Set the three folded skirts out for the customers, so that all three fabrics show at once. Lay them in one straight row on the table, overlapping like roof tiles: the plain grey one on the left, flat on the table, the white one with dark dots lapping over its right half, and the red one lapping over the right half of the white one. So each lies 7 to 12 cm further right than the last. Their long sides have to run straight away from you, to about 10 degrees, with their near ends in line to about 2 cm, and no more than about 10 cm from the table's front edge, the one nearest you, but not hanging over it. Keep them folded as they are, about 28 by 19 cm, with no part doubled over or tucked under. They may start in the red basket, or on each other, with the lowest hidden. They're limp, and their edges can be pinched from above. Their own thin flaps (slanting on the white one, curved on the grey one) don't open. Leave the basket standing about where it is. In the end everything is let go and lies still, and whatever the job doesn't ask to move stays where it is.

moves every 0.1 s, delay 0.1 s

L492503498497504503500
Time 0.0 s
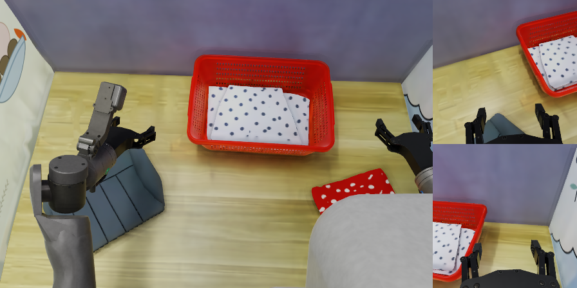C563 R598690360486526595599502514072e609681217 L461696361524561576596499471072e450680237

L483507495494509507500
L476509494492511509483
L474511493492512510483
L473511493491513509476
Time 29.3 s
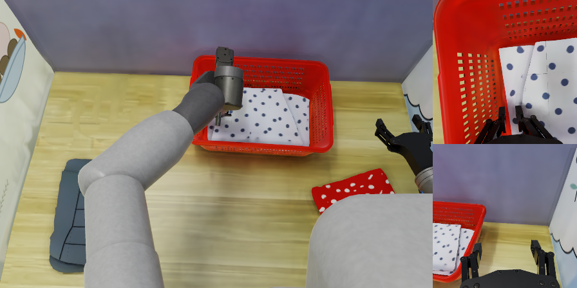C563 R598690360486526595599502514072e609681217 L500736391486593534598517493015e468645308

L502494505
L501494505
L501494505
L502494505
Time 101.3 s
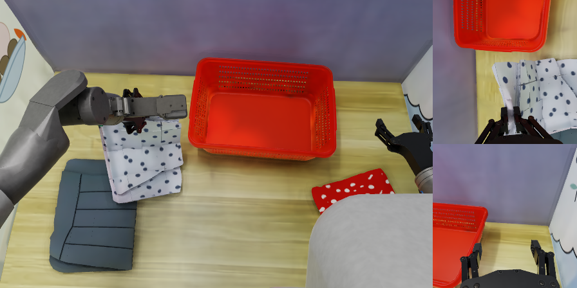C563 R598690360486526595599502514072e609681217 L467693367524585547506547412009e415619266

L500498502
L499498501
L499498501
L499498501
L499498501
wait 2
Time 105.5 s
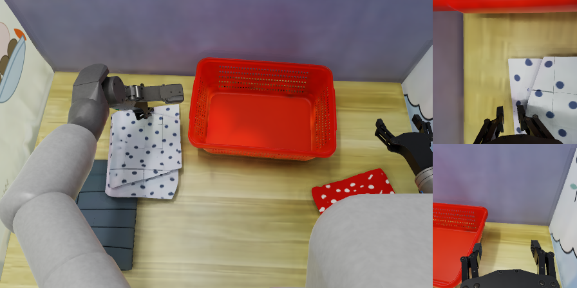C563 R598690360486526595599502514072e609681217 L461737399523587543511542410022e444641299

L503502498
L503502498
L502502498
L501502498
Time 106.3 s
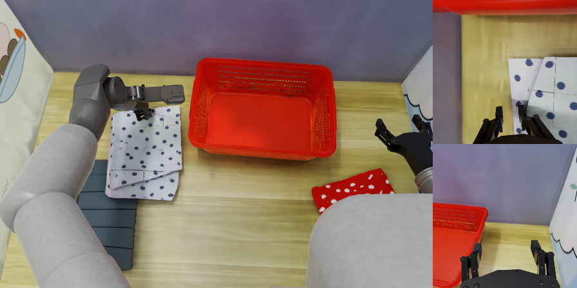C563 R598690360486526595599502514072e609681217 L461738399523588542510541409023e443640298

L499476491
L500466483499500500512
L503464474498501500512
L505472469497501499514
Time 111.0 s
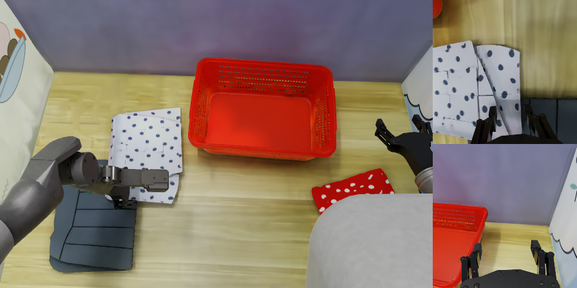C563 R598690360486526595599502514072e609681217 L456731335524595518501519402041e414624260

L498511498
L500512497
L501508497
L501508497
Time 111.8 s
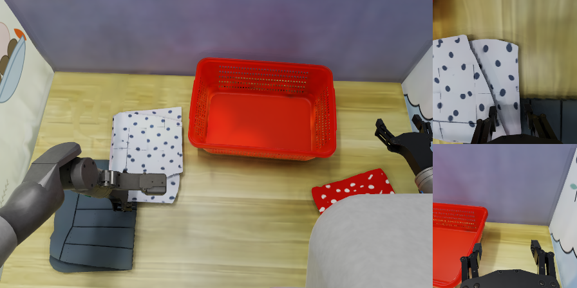C563 R598690360486526595599502514072e609681217 L455736336524595519501519402041e415626262

L500507495498501500460
L500505495498501501460
L499505494498500501471
L498504495499500501489
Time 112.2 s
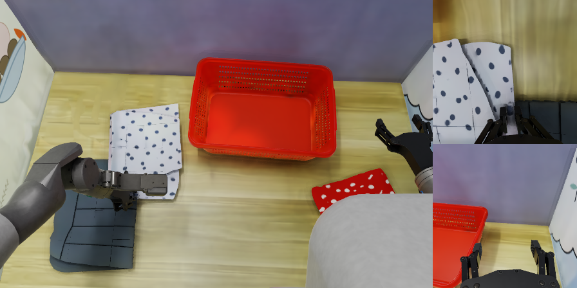C563 R598690360486526595599502514072e609681217 L456737335525595519501519402011e415626263

L499504495499500500492
L499503496499500500492
L499503496499500501492
L499503496
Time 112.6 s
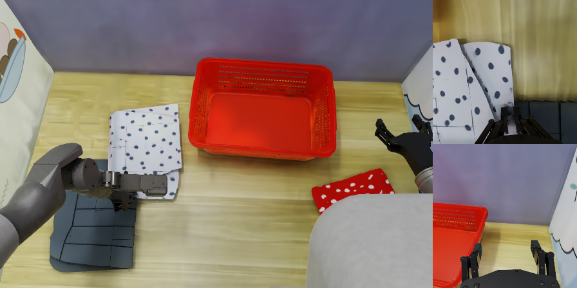C563 R598690360486526595599502514072e609681217 L455737335525595519501519402009e415626263

L499503496
L499503496
L499503496
L499503496
L499503496
L499503496
L499503496
L499503496
L499503496
L499503496
L499503496
L499503496
L498493494495500500492
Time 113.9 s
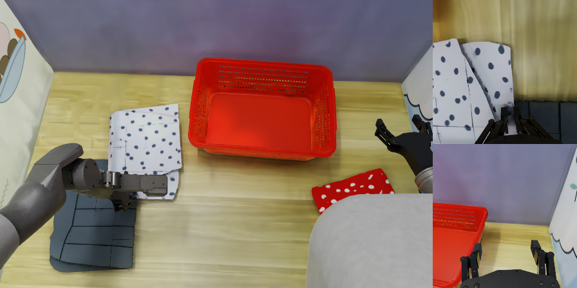C563 R598690360486526595599502514072e609681217 L455737335524595519501519402009e415626262

L497483493491500500492
L496473491490500500492
L497466492490501500492
L497468482490501500492
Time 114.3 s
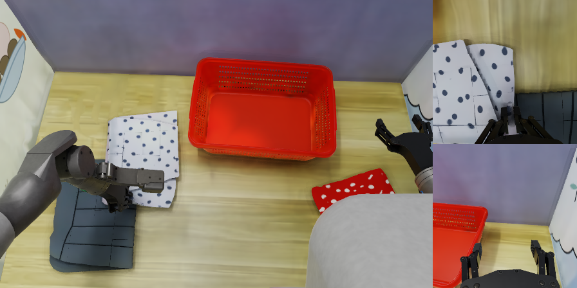C563 R598690360486526595599502514072e609681217 L454731330524597505500505400009e414624262

L498472477491501500492
L497483469494501500492
L498491468497501499492
L498496472497501500492
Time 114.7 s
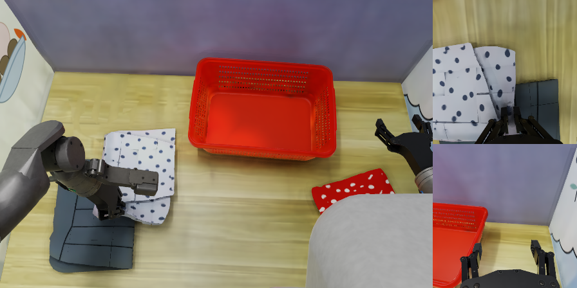C563 R598690360486526595599502514072e609681217 L452722320524597494499495400009e413621256

L499502469497501500492
L500505466
L499505472
L501511475500501500492
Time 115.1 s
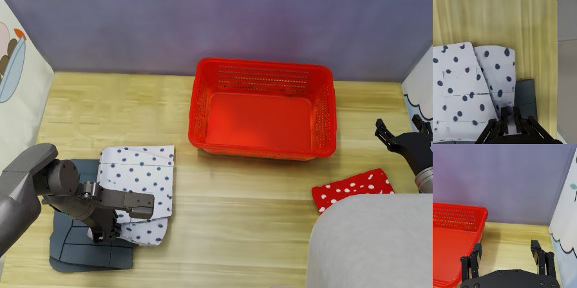C563 R598690360486526595599502514072e609681217 L451723308524597492498492400009e412618248

L501516476502501500492
L501513479
L501512484501501499492
L501514488503501500492
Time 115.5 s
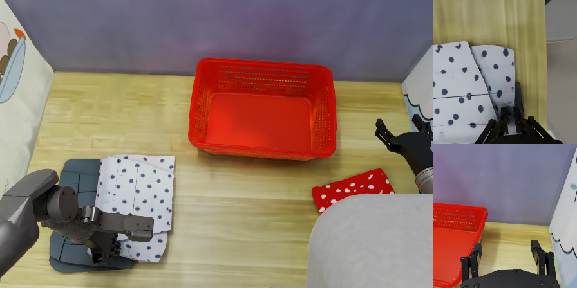C563 R598690360486526595599502514072e609681217 L451728301524597494498494400009e412616244

L501514486
L502509490
L501507493501500499492
L501508495
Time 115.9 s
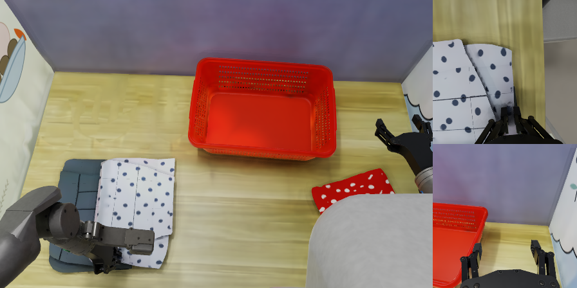C563 R598690360486526595599502514072e609681217 L451732297524597496497497400009e412616243

L500508494501500500492
L500507495
L501506495501501500492
L501507495
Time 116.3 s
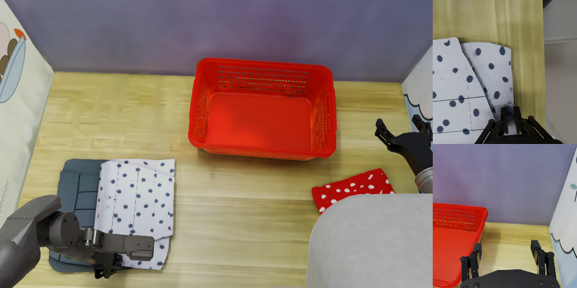C563 R598690360486526595599502514072e609681217 L451735296524597499498499400009e412615242

L501507495501500500492
L501506495
L500504495
L500503495
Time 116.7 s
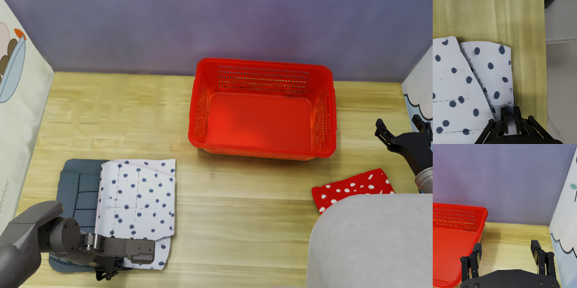C563 R598690360486526595599502514072e609681217 L451736296525597501498501400009e412615242

L500503495
L499503495
L499503495
L499503495
L499503495
L499503495
L499503495
L499503495
L499503495
L499503495
L499503495
L499503495499501501516
L499503495499501501516
L500503495499500500513
L501502496499500500505
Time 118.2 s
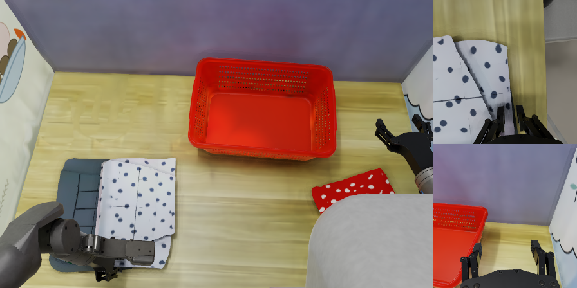C563 R598690360486526595599502514072e609681217 L451737295524597501497501400020e412615242

L500502497
L500502497
L500502496
L506489497499502499500
L511477498499503498500
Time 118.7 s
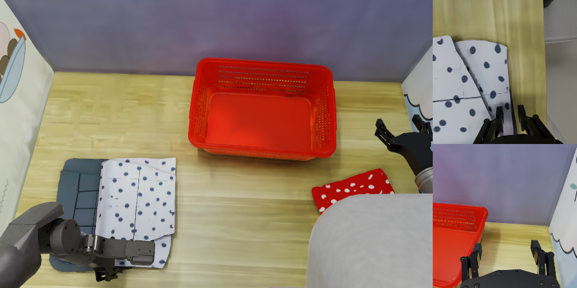C563 R598690360486526595599502514072e609681217 L451736295524597500497501400022e412615242

L525471504501507494500
L536473508502510491500
L540480508502511491500
L539486508501511492500
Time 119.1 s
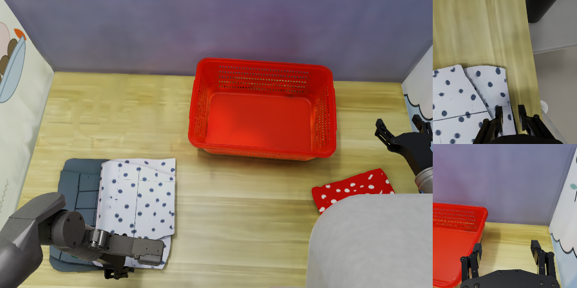C563 R598690360486526595599502514072e609681217 L462727295532595497487501401024e412614240

L537489506501511492500
L537490506501511492513
L538492506500511493513
L538492507500512493509
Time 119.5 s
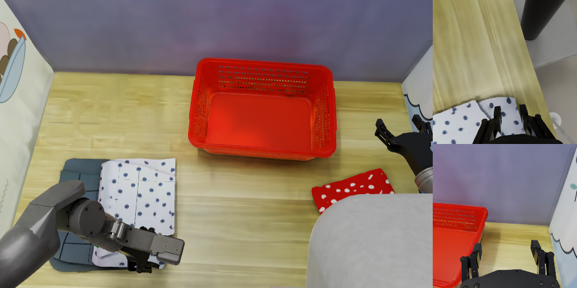C563 R598690360486526595599502514072e609681217 L476723296542591492473503404031e412617246

L538494507501512494507
L537495507501511495506
L538496506500511495500
L523497505500507497500
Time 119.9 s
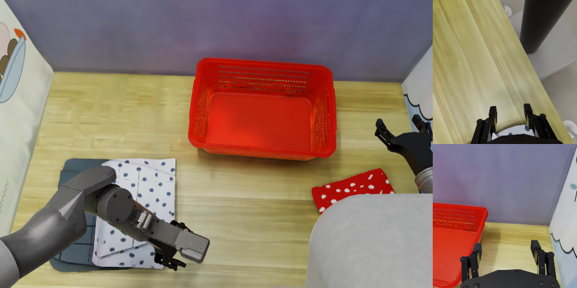C563 R598690360486526595599502514072e609681217 L491722298547587484459506409041e413622256

L524498505501507498500
L531498505501509498500
L538497506501512497500e512522528
L523498505501507498500e508517515
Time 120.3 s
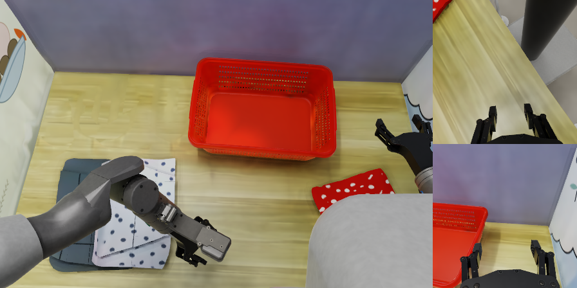C563 R598690360486526595599502514072e609681217 L501721299548585480451508413041e415626265

L525499503501506498500
L531500503501509499500
L539498505501512498500
L524498506502507499500
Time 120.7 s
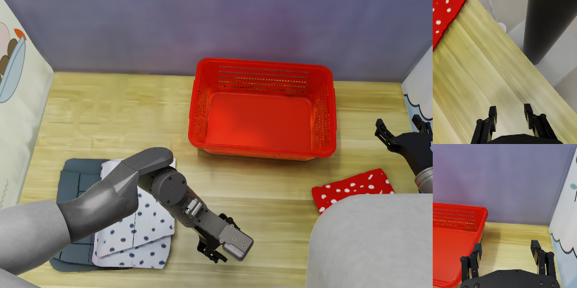C563 R598690360486526595599502514072e609681217 L514721300547584474439510421041e421633274

L524498506503506500500
L531499506503509501500
L539498505503511500500
L524498504502507500500
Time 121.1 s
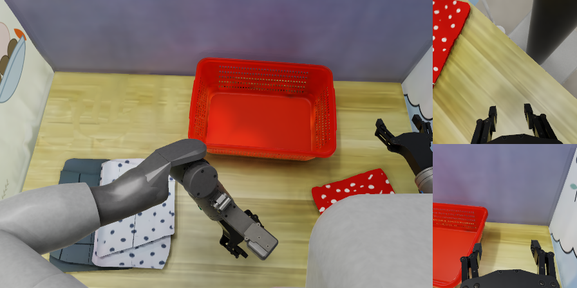C563 R598690360486526595599502514072e609681217 L525721302544585472431512429041e428638284

L523499503503507501500
L530501505504508502500
L538501504505510502500
L523501503503507501500
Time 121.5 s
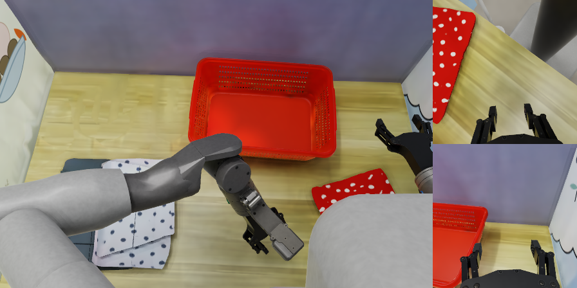C563 R598690360486526595599502514072e609681217 L536722303540587471423514437041e437641293

L523502503504507501500
L529505505506508502500
L538504504506510502500
L523502502503506502500
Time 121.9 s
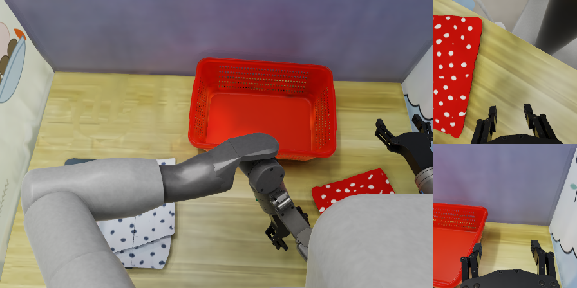C563 R598690360486526595599502514072e609681217 L545723305536589473418516445041e447643300

L522505503505506502500e527495516
L528510505507507503500e535495518
L535510505508509502500
L522506503505506501500
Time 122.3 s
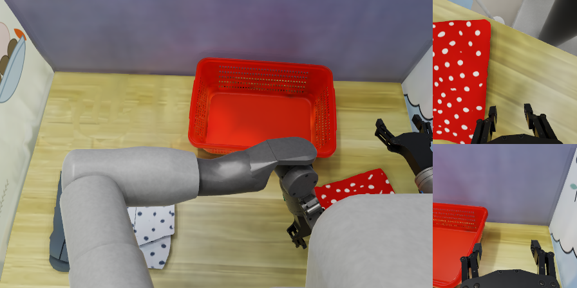C563 R598690360486526595599502514072e609681217 L558726306530593477412518456041e461643307

L518506502504505501500
L518508504505505501500
L520508502504505501500
L516507502503504501500e521496506
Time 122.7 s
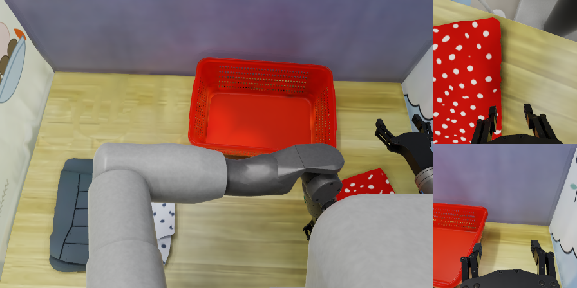C563 R598690360486526595599502514072e609681217 L566729307527595482409519464041e471643310

L513505501503503501500e518495505
L509503501503502501500
L508502501502502500500
L507502501502502500500
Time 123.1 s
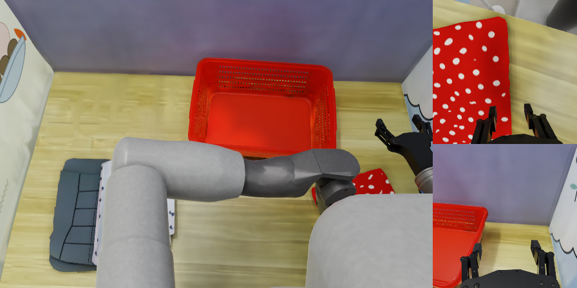C563 R598690360486526595599502514072e609681217 L570732308525595484407519468041e477643311

L507503501
L508503500502502500500
L508503500
L506502499
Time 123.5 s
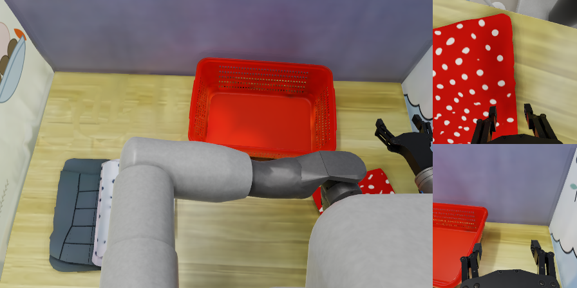C563 R598690360486526595599502514072e609681217 L573733308525596486407520470041e480643311

L503501499
L502500499
L502499499
L502499499
L501499498
L501500499
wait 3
L500507500501501500500
L499513499
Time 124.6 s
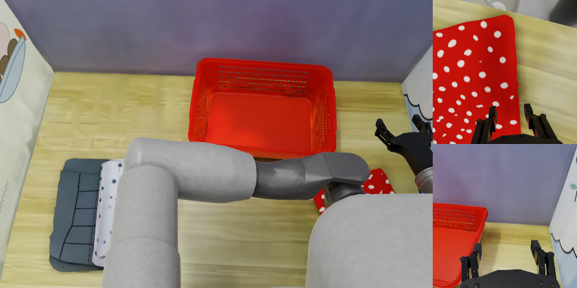C563 R598690360486526595599502514072e609681217 L574734308525596486406520471041e481644311

L497514498
L498512499
L499510499499501501500
L499509499
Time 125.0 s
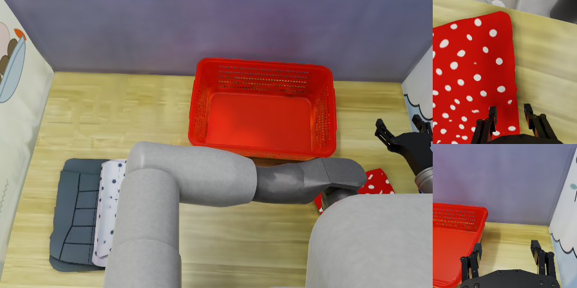C563 R598690360486526595599502514072e609681217 L574738308525596486406520472041e482645310

L499508500
L499508499
L499507499e499509496
L499506499e498509496
